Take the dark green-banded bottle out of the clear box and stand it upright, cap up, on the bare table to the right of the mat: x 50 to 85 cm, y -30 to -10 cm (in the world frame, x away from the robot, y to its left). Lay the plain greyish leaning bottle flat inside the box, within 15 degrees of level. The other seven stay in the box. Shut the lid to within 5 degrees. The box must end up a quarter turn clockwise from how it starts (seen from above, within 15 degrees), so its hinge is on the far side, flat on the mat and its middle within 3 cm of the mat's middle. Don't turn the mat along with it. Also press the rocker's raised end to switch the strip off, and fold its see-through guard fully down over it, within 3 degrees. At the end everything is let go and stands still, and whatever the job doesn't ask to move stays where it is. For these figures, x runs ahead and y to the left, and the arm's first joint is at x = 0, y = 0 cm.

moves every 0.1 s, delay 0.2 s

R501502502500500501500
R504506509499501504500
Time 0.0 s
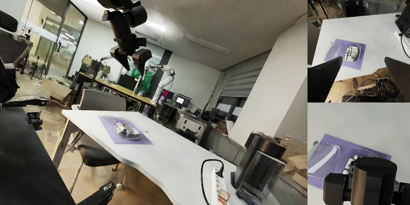C505 R477489384547565560579500438085

R508514517498504508500
R512522524497506512500
R513531530496507515500
R516539534494509516500
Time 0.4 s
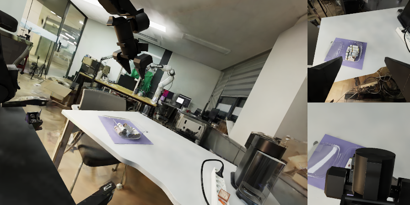C505 R479493388544570557577504436085

R515547536493510517500
R514552536493511517500
R511557534492512516500
R509561531491512515500
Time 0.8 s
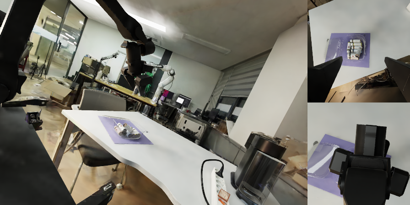C505 R485510401533583545565514426085

R506561526491511514500
R504557521492511512500
R501549516493509509500
R499537511495507507500
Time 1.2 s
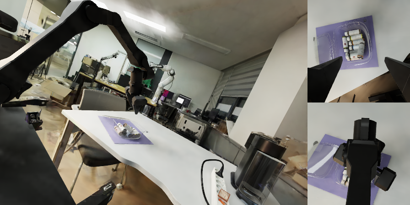C505 R488535412522593529549515414085

R500522506497504504500
R501508503
R500500501
hold
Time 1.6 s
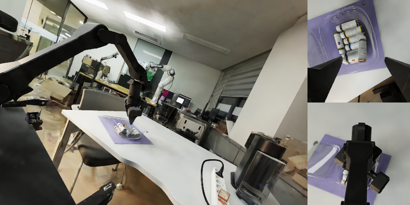C505 R488549415516597521541513409085

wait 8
R501505502500500500495
R503510503500501500495
R504512503500501500490
R504512504500500500490
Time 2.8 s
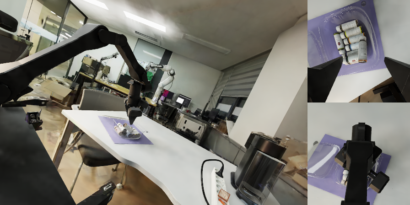C505 R488549416516596521540513409080

R504512503500500500495
R503512503500500500490
R502508502500500500490
R502507501500500501490
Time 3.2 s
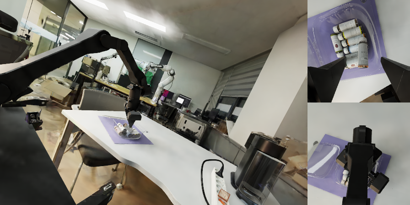C505 R490554417516596521540513409066

R502508502500500500491
R502507502500500500490
R501507502
R502506501500500500496
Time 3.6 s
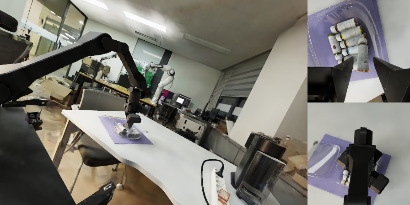C505 R490558418516597521539513409042

R502507501500500500492
R501506501
R501506501
R501505500
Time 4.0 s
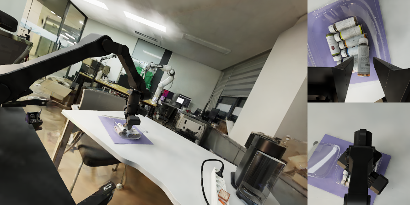C505 R490560418516597520539513409040

R501504501
R500504501500500500495
R501503500500500500495
R501501500500500500490
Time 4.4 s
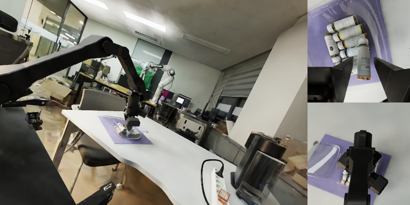C505 R491562418516597520540513409040

R500501500500500500490
R500500500500500500495
R500501500500500500490
R500497500500500500490
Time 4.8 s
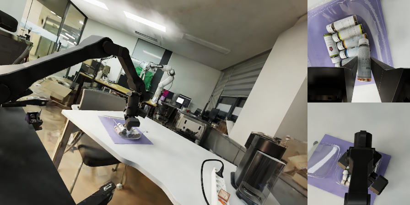C505 R491562418516597521540513409023

R500495499500500500490
R500490500500500500490
R500487501501500500495
R500491501501500500495
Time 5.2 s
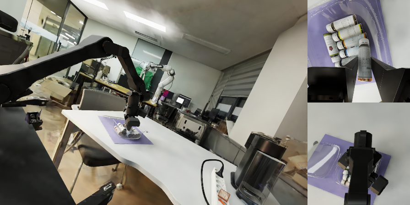C505 R491561418515597520539513409021

R501496501500500499495
R501500500500500500505
hold
hold
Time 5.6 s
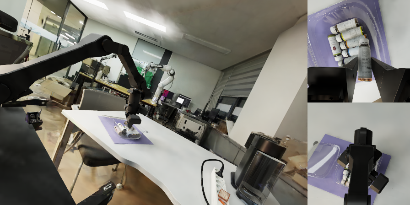C505 R491559418516597521540513409021

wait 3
R500499505501498495500
R500499510502495491500
R500499513503494490500
R500498513503494490500
R500498513503494490500
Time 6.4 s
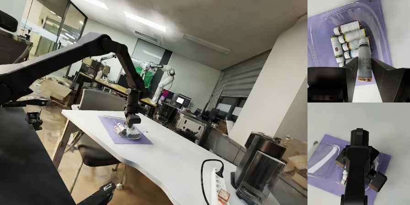C505 R491559421521595523545512411021

R500499514503493490500
R500498514503493490500
R500499513503494490500
R501498513503495490500
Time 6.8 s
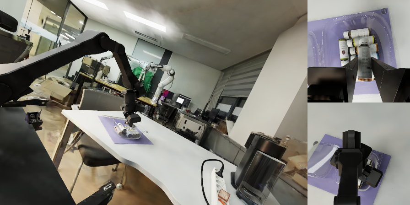C505 R490558426531590530554509416021

R501500512502495490500
R500501513502495492500
R500502512502496493500
R499504511501497495500
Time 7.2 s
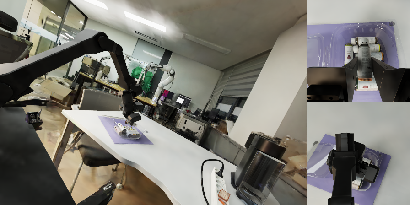C505 R491558432540584536562504421021

R500505511501498497500
R500506511
R500507510
R500507510
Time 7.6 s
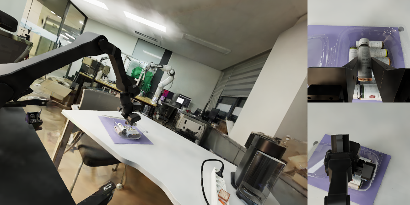C505 R490560436543581539565502424021

R500506510
R500506506
R500507502
R501504501500500499516
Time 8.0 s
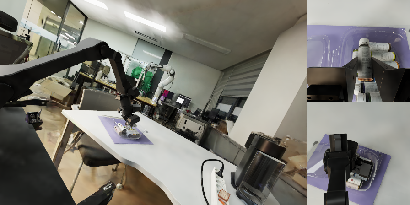C505 R490563440543581539566502425021

R500503500500500500516
R501500500500500500510
hold
R499495499
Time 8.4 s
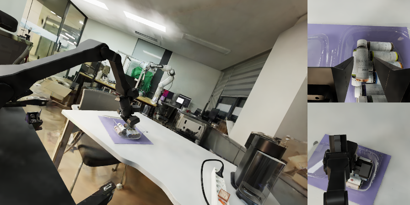C505 R490564440544581539566501425038

R497491498
R498487498
R498487498
R498487498
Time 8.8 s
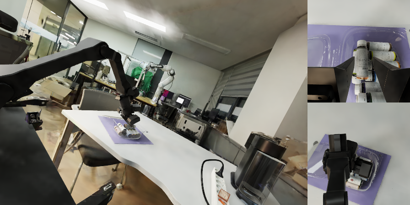C505 R490562439544581539566501425035

R498488498
R498488498
R498488498
R499492499
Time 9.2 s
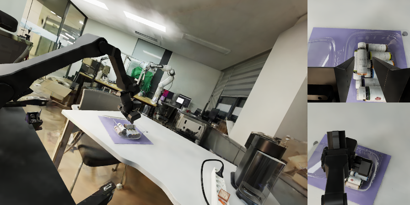C505 R489557439543581539566501425035

R500497500
hold
hold
hold
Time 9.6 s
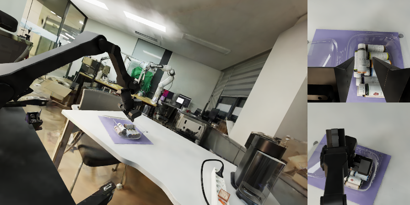C505 R489555439544581540566501425035

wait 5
R499500495497493499500
R499500489493486498500
R498502486491482498500
R498501486491482498500
R498502486491482498500
R498501486491482498500
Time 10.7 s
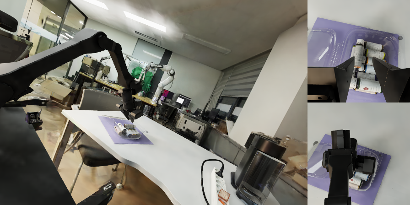C505 R488555435537584540578495438035

R498501486491482498500
R497501486492482499500
R497501486492482499500
R497502486491482498500
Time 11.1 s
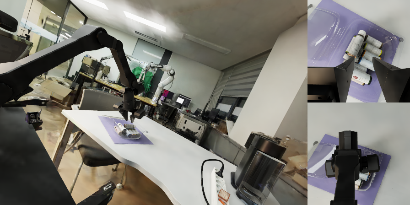C505 R487555429529588538591487461035

R498502486491482498500
R498502486491482498500
R498501487492482498500
R498500486492482498500
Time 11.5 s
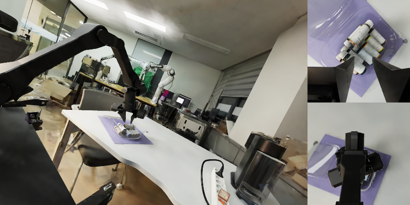C505 R486556424520592534598483486035

R497500486491482499500
R498501486491482499500
R498501486491482498500
R498502485491482498500
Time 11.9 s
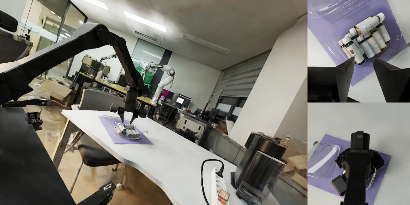C505 R485555418514595527598482513035

R499501486491482498500
R498501486492483499500
R498502486492483499500
R498502486492483499500
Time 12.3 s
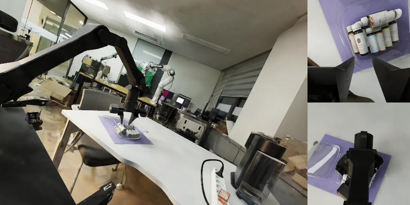C505 R484556413509598519590484540035

R499504488493486499500
R499506491494488499500
R499510494496492499500
R500510496498495499500
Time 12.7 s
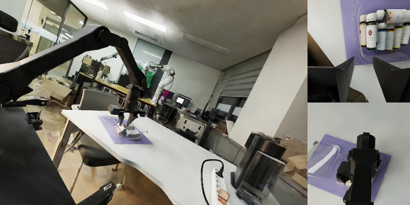C505 R483557408506599511580489559035

R500513498
R500514499
R500512498
R499511496
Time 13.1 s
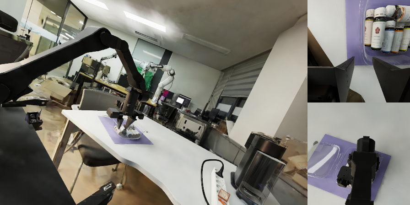C505 R483561407506599509576490565035

R498506493
R498502491
R498501489
R497501486
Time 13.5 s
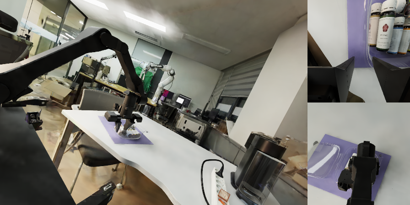C505 R482564405506599509576490565035

R496502485
R496502485
R497502484
R496502484
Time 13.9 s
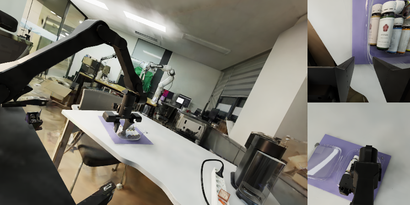C505 R482564401507599511575488565035

R496503483
R496503484
R496503484498500501500
R496503483
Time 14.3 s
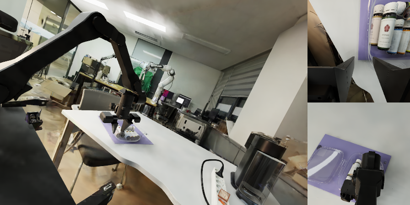C505 R481563396507599512575487565035

R496503484
R496503484
R497503489
R497503490
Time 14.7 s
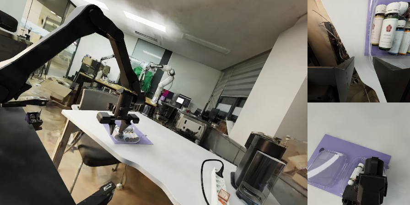C505 R479563390506599511575488565036

R498502490
R499500496
R500498502
R499493505
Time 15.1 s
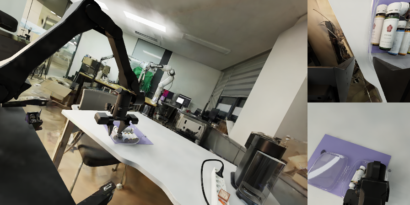C505 R479563387506599511575488565036

R498490506
R498488505
R498487505
R498487505
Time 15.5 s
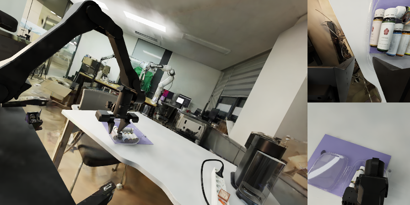C505 R478561389505599509575490565036

R498487505
R498492503
R500497500
hold
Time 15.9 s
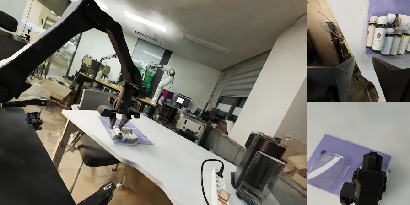C505 R478556391505599509575490565036

hold
hold
hold
R499500505498501499500
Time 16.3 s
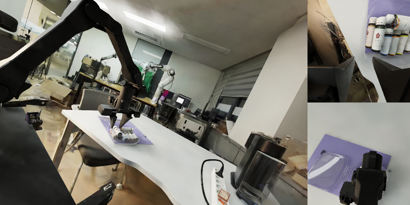C505 R478556391505599509576490565036

R499500510497502498500
R499500514496501498500
R499500513495501499500
R499501513495502499500
R499501513495502498500
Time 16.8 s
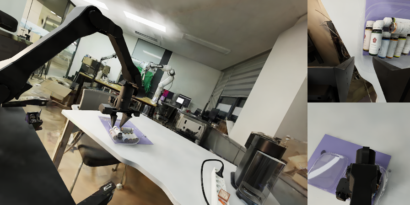C505 R477556395508600504576492564036

R499500514496502498500
R499500513496502498500
R500500513496501498500
R499501513495501498500
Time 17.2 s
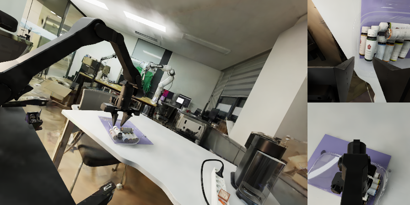C505 R477557400510599497577494563036

R500502512496501499500
R499503511496502499500
R500505509497501499500
R501506506
